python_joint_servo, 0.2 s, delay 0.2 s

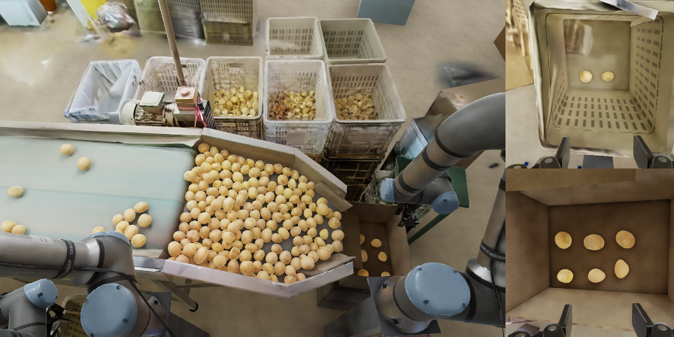R joints -100 -129 -133 -20 94 -90, 338 -563 -172, -20 11 -97, 96 -18 -21, 58. L joints 20 -118 -150 -9 95 18, 7 689 -124, -5 -14 -99, 100 0 -5, 62. Camera -123 36 950, 56 -1 -83, -6 -100 -3
right.servo_j([-1.748, -2.259, -2.313, -0.353, 1.643, -1.574])
right.gripper.move(0.058)
left.servo_j([0.344, -2.067, -2.611, -0.151, 1.665, 0.323])
left.gripper.move(0.062)

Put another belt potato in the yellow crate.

left.servo_j([0.345, -2.061, -2.613, -0.152, 1.664, 0.324])
